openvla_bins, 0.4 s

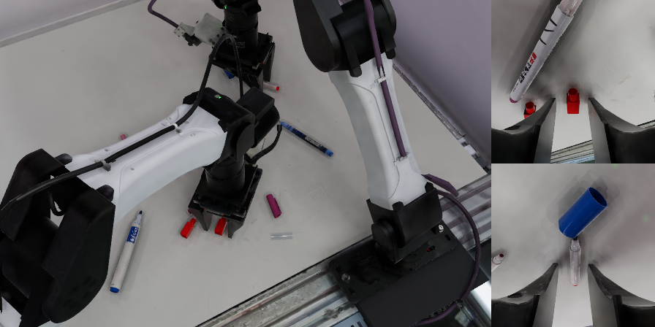R 27 -162 911, 1 52 86, 38 -79 47, 33. L -42 99 759, 0 51 86, 95 28 -16, 35. Camera 718, 0 -50 -86

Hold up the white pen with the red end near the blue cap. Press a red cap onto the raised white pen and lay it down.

128 128 128 128 128 128 0 128 128 128 128 129 127 0
